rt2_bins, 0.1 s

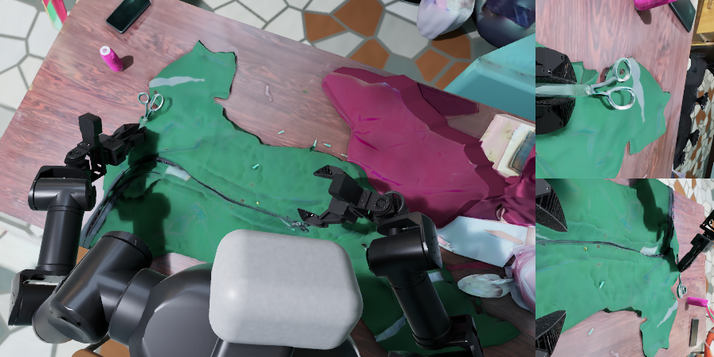R 311 -8 202, 4 71 -71, 100 -5 0, 92. L 338 507 61, 76 -13 -64, -4 -99 16, 16. Camera 137 23 1185, 17 7 -98, 37 -93 0

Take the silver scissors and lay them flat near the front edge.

0 128 128 128 128 128 128 0 93 177 125 134 136 162 255
